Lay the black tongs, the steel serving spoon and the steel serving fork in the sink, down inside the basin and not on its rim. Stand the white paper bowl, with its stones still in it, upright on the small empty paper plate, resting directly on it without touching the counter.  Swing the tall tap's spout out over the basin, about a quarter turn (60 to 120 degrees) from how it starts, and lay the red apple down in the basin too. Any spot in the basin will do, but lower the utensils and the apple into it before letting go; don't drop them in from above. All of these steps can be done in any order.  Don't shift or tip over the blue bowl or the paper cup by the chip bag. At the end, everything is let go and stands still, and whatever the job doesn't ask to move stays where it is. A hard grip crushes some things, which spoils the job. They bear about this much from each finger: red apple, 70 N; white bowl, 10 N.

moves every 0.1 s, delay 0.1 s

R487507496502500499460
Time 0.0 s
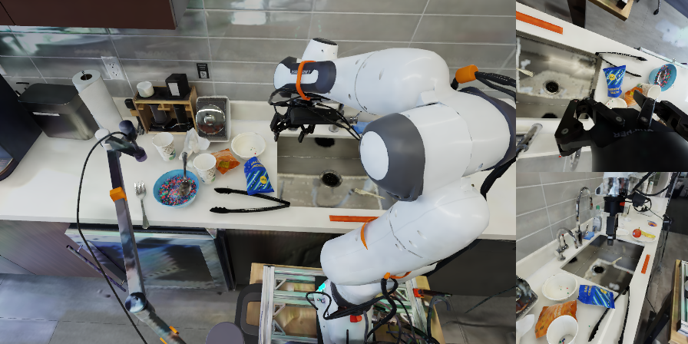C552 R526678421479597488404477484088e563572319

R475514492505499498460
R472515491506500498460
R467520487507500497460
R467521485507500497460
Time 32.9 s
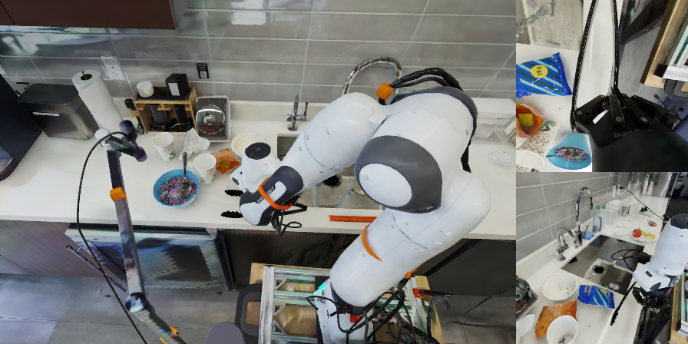C552 R502722374499600501504501400007e558573317

R548488510498498503493
R547490514498498503493
R545490517499498503493
R543491517499498502493
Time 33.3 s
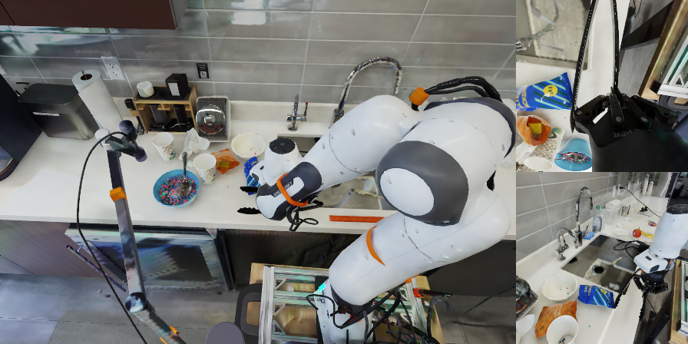C552 R516720378497600501505502400007e565572312

R543493520499498502493
R544494522499497502493
R544495523499497502493
R545497524499497501493
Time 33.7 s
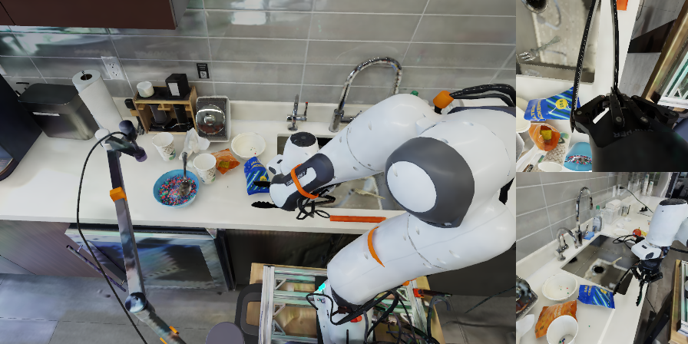C552 R529720383495600501505502400007e569572311

R545499525499496501493
R543500525499496501493
R543503527499496501493
R544506530499497500493
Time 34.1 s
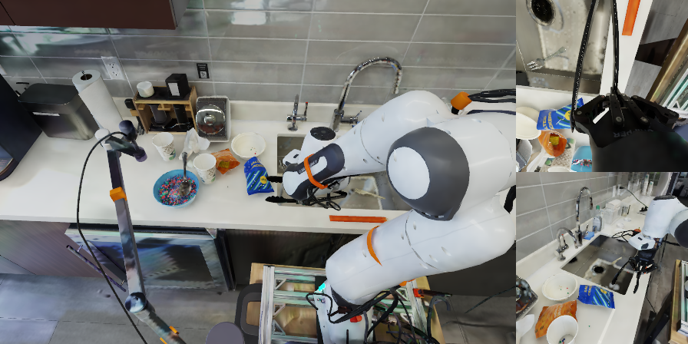C552 R541720388493600501506502400007e571572312

R543509532498497500493
R543514533498497499493
R544519534498497499493
R542521533498497500493
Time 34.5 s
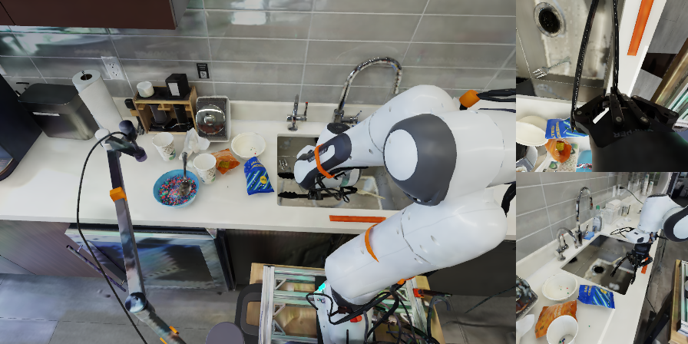C552 R552722394493600500507501400007e571572317

R542525533
R542529533
R541530532499498499493
R542534530499497498493
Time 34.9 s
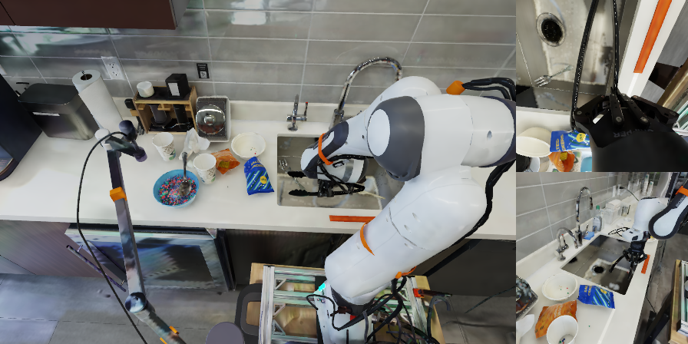C552 R563728400491600499508499400007e568574328

R543536530499497498493
R541536528500497498493
R541538526500497498493
R539540525500497498493
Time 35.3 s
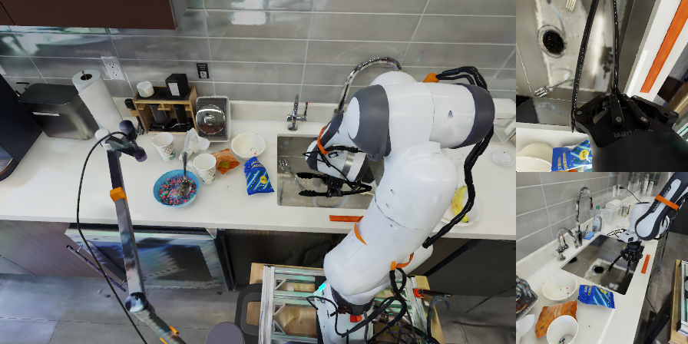C552 R574736404493600498509498400007e564578341

R537540523500497498493
R537541522501497498493
R538542521501496498493
R536542519501496498493
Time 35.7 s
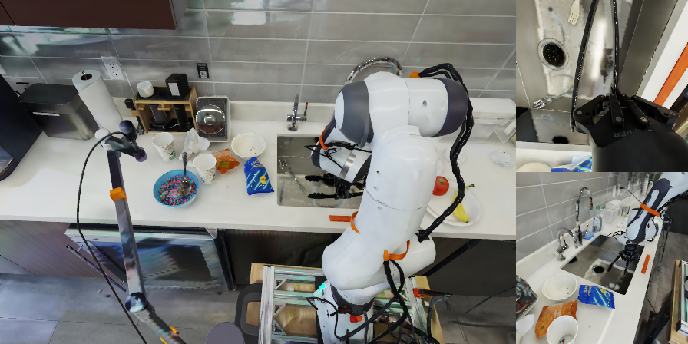C552 R584745408495600497511498401007e564585353

R536544518501496498493
R535546517502497498493
R532546516502497498493
R530549514502497499493
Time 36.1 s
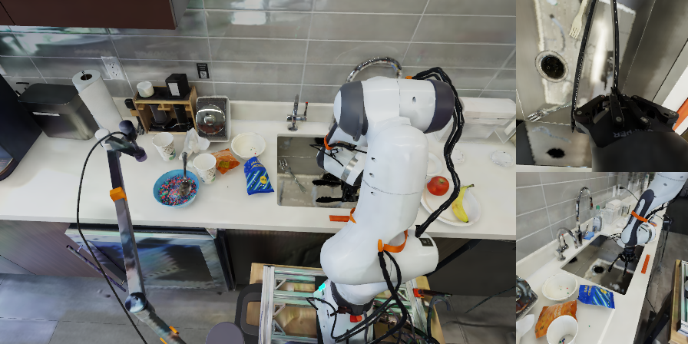C552 R594755410498600498513498401007e568593364

R527550513502497499493
R523548512502497499493
R518540511e530535525
R512536510e528531521
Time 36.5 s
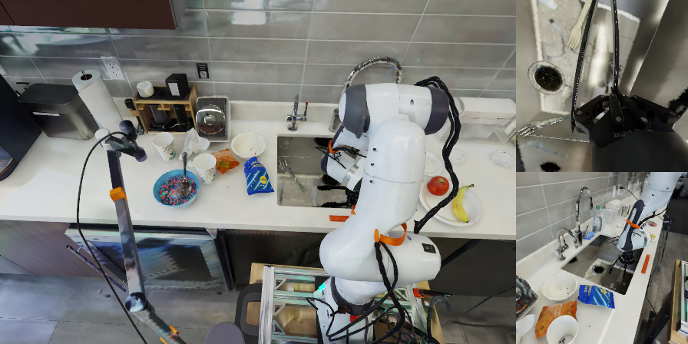C552 R601766411500600499515499401007e574601371

R508532509
R506529508
R504526507
R503524507
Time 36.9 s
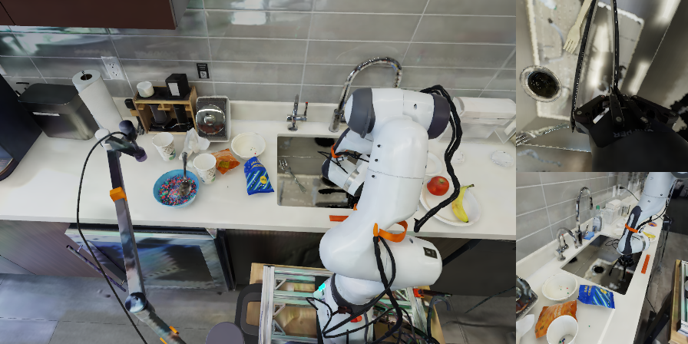C552 R603772412500600499516499401007e579607375

R503522506
R503520506
R504520506
R504519505
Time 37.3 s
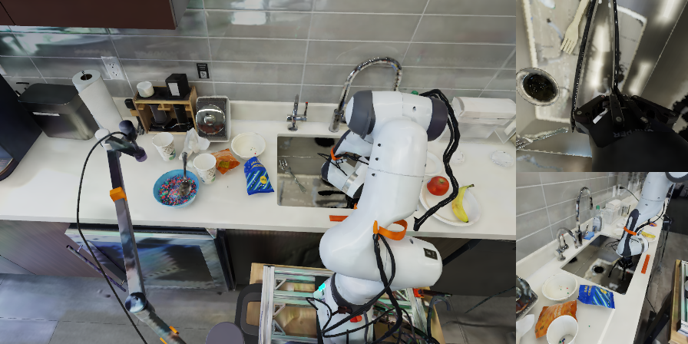C552 R603776412501600499516499401007e581610377

R504517505
R503514504e515513504
R502512504e514511503
R502510504
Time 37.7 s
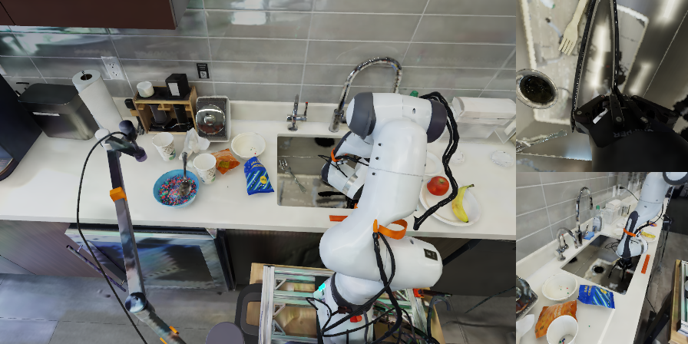C552 R604778412501600499517499401007e582612378

R501509503
R501508503
R500508503
R501506502
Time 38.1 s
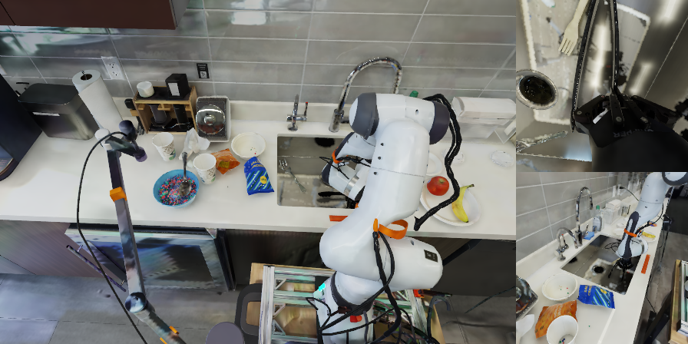C552 R604779413500600500516500401007e584613378

R501504501
hold
hold
hold
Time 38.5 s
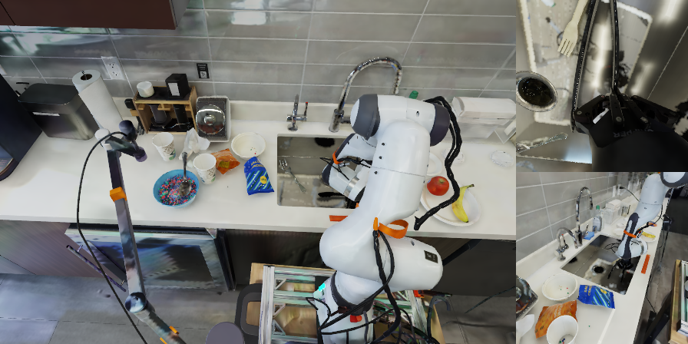C552 R604781413500600500516500401007e585614379

hold
hold
R499498500500500500532
R499498500500500500532
R497481501500501500531
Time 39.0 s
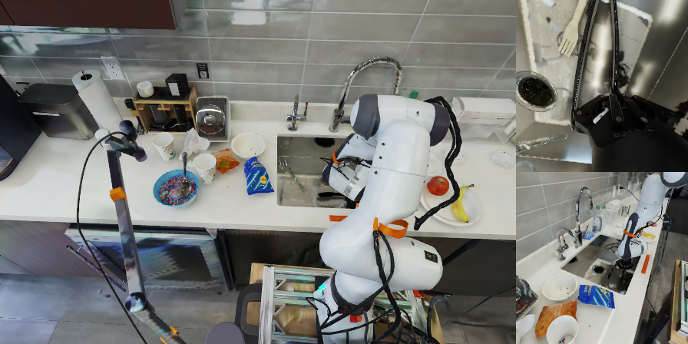C552 R604781413500600500516500401016e584614378

R495464503499502500522
R486446507498507501513
R477431508496510502500
R464426510496514502500
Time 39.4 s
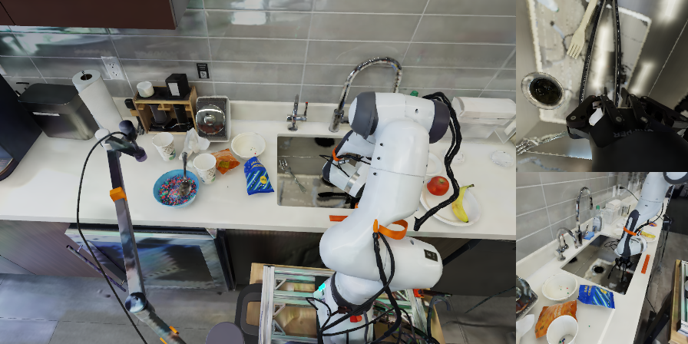C552 R603773417500600500512500401039e579608375

R455426511495517503500
R448432511495519503500
R446439511494520503500
R445445511494519502500
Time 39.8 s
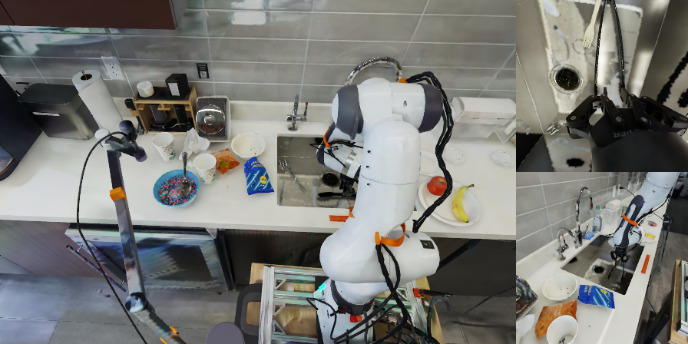C552 R590754425498600497495497400039e566596367

R445450511495519502500
R449457512495517501500
R453462512496515501500
R458467511496513501500e491487481
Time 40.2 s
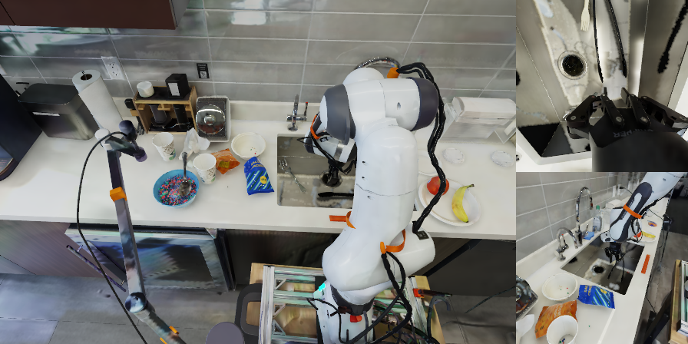C552 R575742430497600495479494402039e558590360

R460470510497512501500
R460471510497512501500
R458472510497511501500
R455473510497510501500
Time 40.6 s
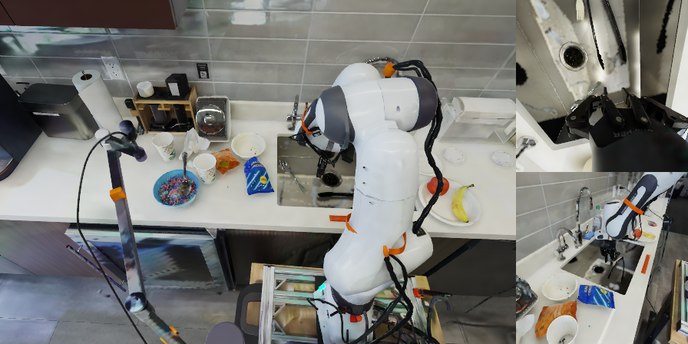C552 R564736435497600494467493406039e555588357

R454473511497510501500
R455474510497509501500
R455474510497509500500
R455475509497509500500
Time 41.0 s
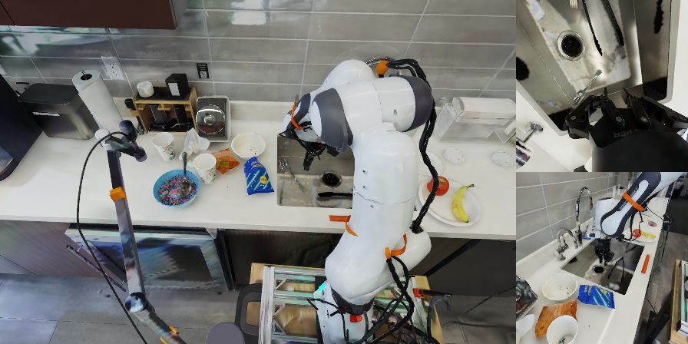C552 R551730440496600494459493409039e552587355

R456475509498508500500
R455476509498508500500
R455476508498508500500
R456477508497508500500
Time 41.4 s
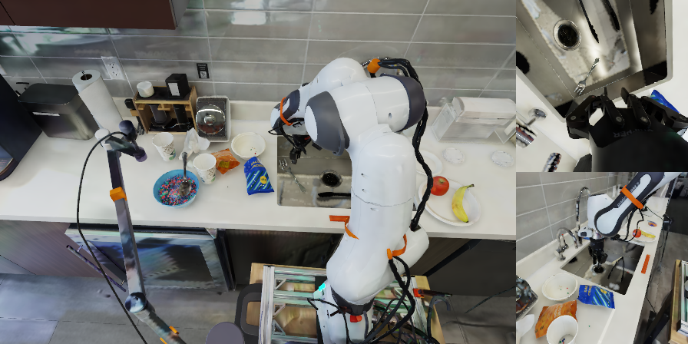C552 R538724444495600495452493413039e549587354

R455478508497507499500
R454480508498507499500
R454482509498507499500
R452484509498507499500
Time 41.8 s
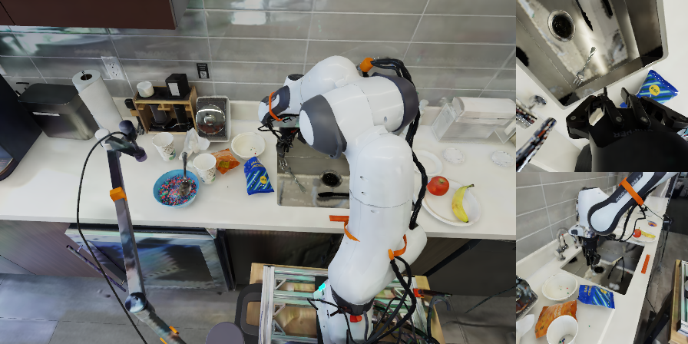C552 R525718447495600496446493416039e545587352

R452486509498507498500
R453487510498506498500
R452488509498506498500
R451488509497506498500
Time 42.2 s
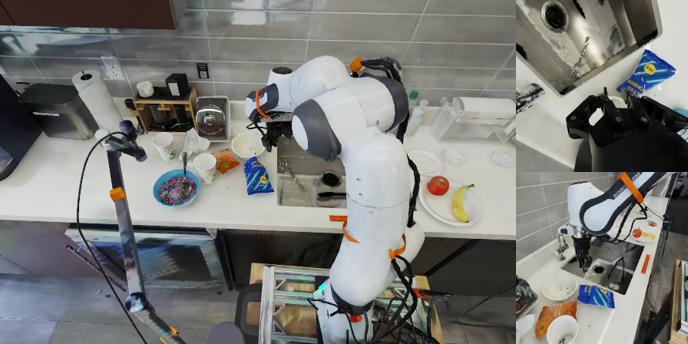C552 R512713450495600497440494420039e542589352

R451489509497507498500
R450489509498507498500
R449489509498507498500e483515510
R450489508498506498500e483516510
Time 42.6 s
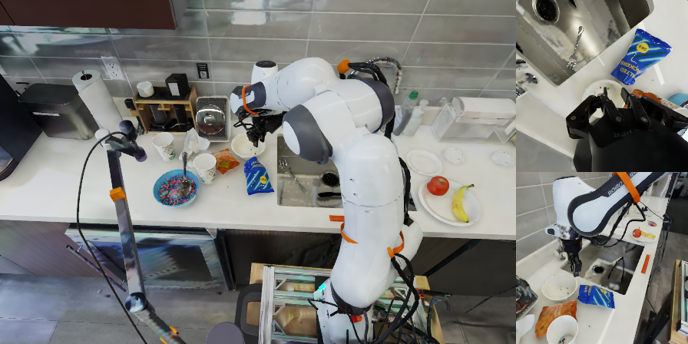C552 R498710453495600497434495425039e537592354

R450489507498507498500
R450490508498507498500
R451491507499507497500
R449491506499507497500
